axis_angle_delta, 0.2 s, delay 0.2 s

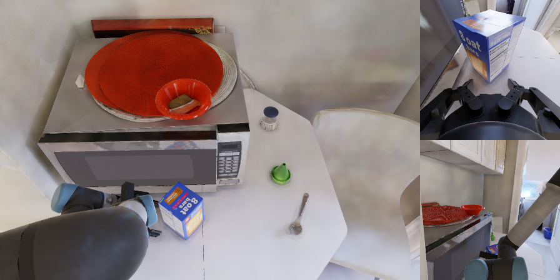R 482 220 37, 22 -71 -67, -95 -30 0, 85. Camera 129 -9 912, 61 11 -78, 18 -98 -1

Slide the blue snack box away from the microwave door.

position: 0.3 -0.7 -0.8; gripper: 5.6
